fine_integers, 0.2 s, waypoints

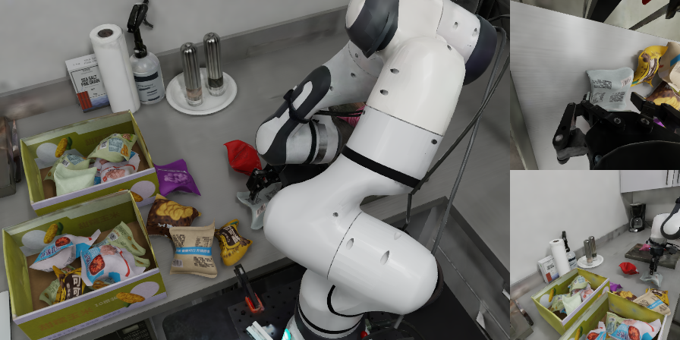R 416 -71 55, -3 31 -95, -5 95 31, 87. Camera -301 267 1103, 59 -25 -76, -40 -92 -1
41597,-7103,5487,830,-30849,-4870,8735

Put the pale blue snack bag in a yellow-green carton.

42224,-6423,3678,628,-30906,-5081,8724
